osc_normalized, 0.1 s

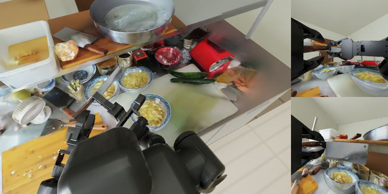R 427 -23 230, 89 45 9, 16 -11 -98, 30. L 370 29 215, 76 -62 19, 16 -10 -98, 57. Camera -20 -46 819, 50 -24 -83, -44 -90 0

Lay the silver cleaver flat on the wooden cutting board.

[0.002, -0.006, 0.000, 0.005, 0.002, -0.003, 1.00, 0.055, -0.012, 0.012, 0.000, 0.000, 0.000, -0.18]
